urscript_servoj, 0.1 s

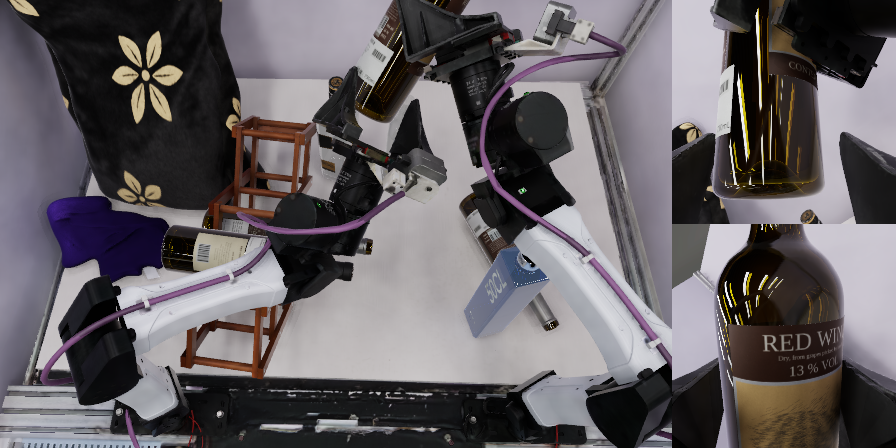R joints 30 80 83 25 11 46, 383 -86 549, 84 28 46, 54 -46 -70, 74. L joints -61 93 75 54 -29 60, 317 -46 475, 76 -39 52, -4 -83 -56, 84. Camera -120 -7 981, 45 3 -89, 2 -100 -2
servoj([0.5204, 1.3934, 1.4547, 0.4312, 0.1900, 0.8073]) # right
rq_move(31) # right
servoj([-1.0680, 1.6156, 1.3023, 0.9452, -0.5037, 1.0543]) # left
rq_move(0) # left

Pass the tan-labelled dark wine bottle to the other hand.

servoj([0.5204, 1.3934, 1.4547, 0.4320, 0.1910, 0.8090]) # right
rq_move(156) # right
servoj([-1.0331, 1.6623, 1.3864, 0.9141, -0.4556, 1.0305]) # left
